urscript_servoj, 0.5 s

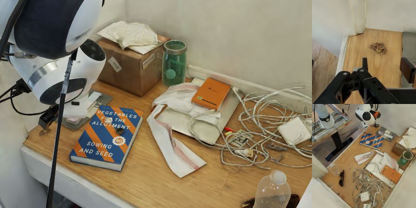R joints -17 34 49 -134 25 159 75, 410 367 70, -18 54 -82, 95 31 0, 55. Camera 116 -314 662, 59 51 -62, 66 -76 0
servoj([-0.3012, 0.5981, 0.8512, -2.3304, 0.4337, 2.7804, 1.3051])
rq_move(96)

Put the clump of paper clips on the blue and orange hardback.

servoj([-0.3005, 0.6349, 0.8565, -2.3095, 0.4465, 2.7932, 1.2894])
rq_move(98)
